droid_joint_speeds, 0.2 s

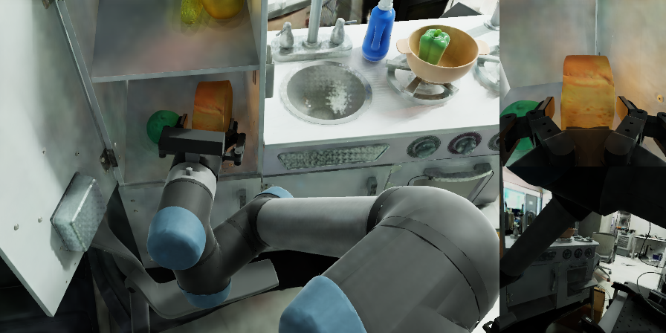R joints -164 -19 66 -210 -136 15, 841 198 66, 84 -50 -21, -52 -85 -3, 76. Camera 248 402 725, 56 -27 -78, -43 -90 0

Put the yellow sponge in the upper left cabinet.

[0.10, -0.13, 0.25, -0.08, -0.10, 0.05, 0.11]
